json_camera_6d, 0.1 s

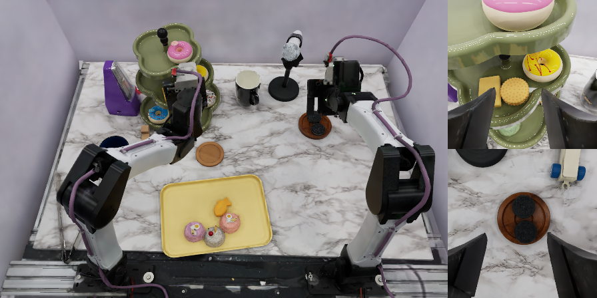R 296 -129 1035, -3 -25 97, 100 -4 2, 74. L -111 -175 977, -17 -80 57, 99 -15 7, 57. Camera 955, 0 -51 -86
{"right": {"position": [0.296, -0.129, 1.035], "rotation": [-0.031, -0.968, -0.250, 0.999, -0.038, 0.024], "gripper": 0.074}, "left": {"position": [-0.111, -0.175, 0.977], "rotation": [-0.027, -0.574, -0.818, 0.986, -0.152, 0.074], "gripper": 0.057}}

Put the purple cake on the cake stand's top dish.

{"right": {"position": [0.296, -0.129, 1.035], "rotation": [-0.031, -0.968, -0.250, 0.999, -0.038, 0.025], "gripper": 0.075}, "left": {"position": [-0.109, -0.141, 0.954], "rotation": [-0.007, -0.609, -0.793, 0.990, -0.114, 0.079], "gripper": 0.057}}
